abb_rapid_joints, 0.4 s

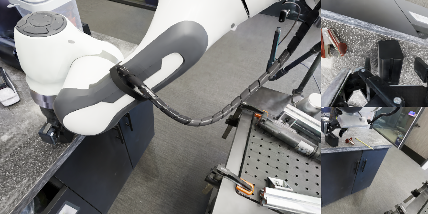R joints 6 62 18 -68 -24 145 9, 791 262 60, 28 11 -95, -34 94 0, 68. Camera 400 382 535, 30 -54 -79, -87 -49 0
MoveAbsJ [6.0,61.5,17.7,-67.9,-23.9,145.5,8.6], vmax, fine, tool0;
g_MoveTo 67.7;

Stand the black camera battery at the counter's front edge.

MoveAbsJ [6.5,66.0,17.9,-62.6,-24.2,145.4,6.3], vmax, fine, tool0;
g_MoveTo 68.3;
